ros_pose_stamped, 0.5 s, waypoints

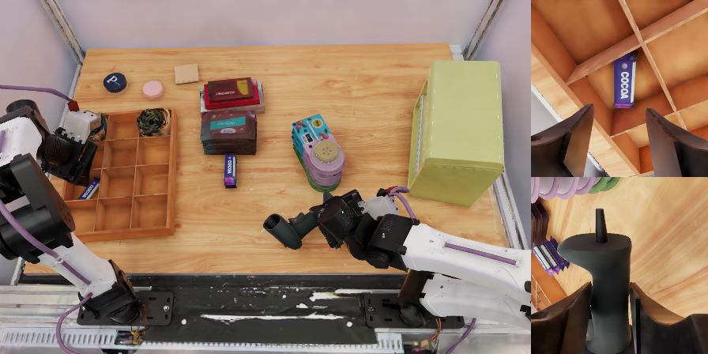R 186 -114 83, 70 16 -70, -58 -44 -68, 35. L 289 449 81, 30 -11 -95, -43 -90 -3, 49. Camera -187 -27 936, 48 3 -88, 1 -100 -3
right_pose: {position: {x: 0.1862, y: -0.1139, z: 0.0825}, orientation: {x: -0.800, y: 0.458, z: -0.286, w: 0.261}}
right_gripper: {position: 0.0350}
left_pose: {position: {x: 0.2895, y: 0.4490, z: 0.0815}, orientation: {x: 0.962, y: -0.218, z: 0.163, w: 0.021}}
left_gripper: {position: 0.0490}

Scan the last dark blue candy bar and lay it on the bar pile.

right_pose: {position: {x: 0.1862, y: -0.1142, z: 0.0823}, orientation: {x: -0.801, y: 0.458, z: -0.286, w: 0.260}}
right_gripper: {position: 0.0000}
left_pose: {position: {x: 0.2895, y: 0.4451, z: 0.0830}, orientation: {x: 0.961, y: -0.219, z: 0.166, w: 0.035}}
left_gripper: {position: 0.0493}
